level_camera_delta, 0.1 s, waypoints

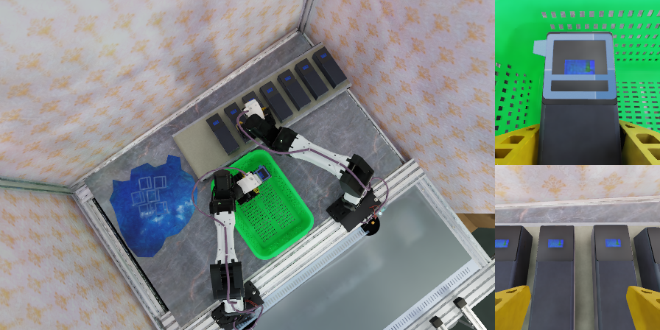R 16 1265 339, -37 72 59, 84 0 54, 77. L 15 1354 107, 56 73 39, 57 0 -82, 55. Camera 1424, 0 99 13, 100 0 0

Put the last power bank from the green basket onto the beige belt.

R500501500499500499501 L502484507507502499459
